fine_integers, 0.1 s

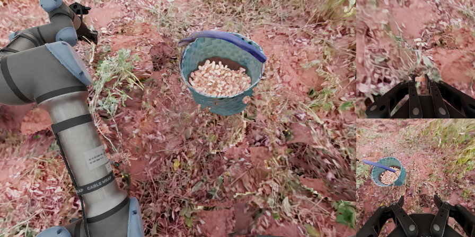R 373 -360 485, 51 2 -86, 2 -100 -1, 88. L 897 539 76, 37 -5 -93, -3 -100 4, 31. Camera 75 6 813, 47 6 -88, 8 -100 -3
37302,-36005,48530,-30149,-195,-8196,8758,89656,53866,7557,30402,-339,5878,3062

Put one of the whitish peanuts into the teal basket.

37303,-36005,48529,-30149,-195,-8196,8760,89934,52799,8198,30396,-560,5871,3008
